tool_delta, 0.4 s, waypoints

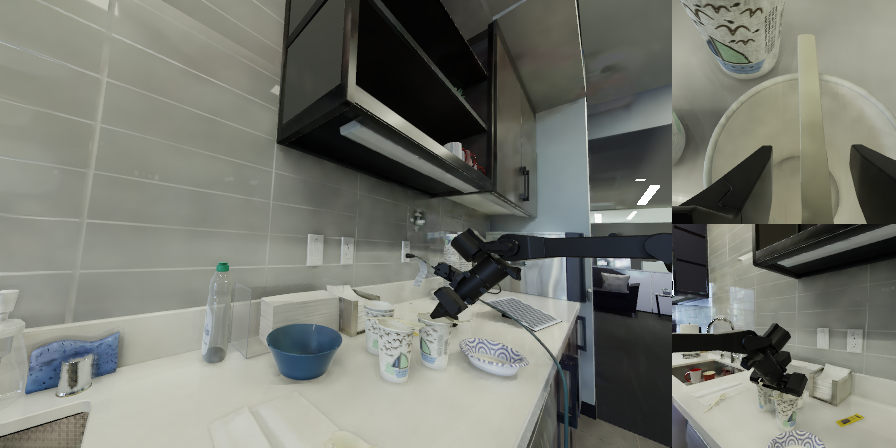R 270 169 609, -51 73 45, 67 0 75, 31. Camera 294, 0 -8 100, 100 -6 0

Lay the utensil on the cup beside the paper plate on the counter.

R500500500500500500469
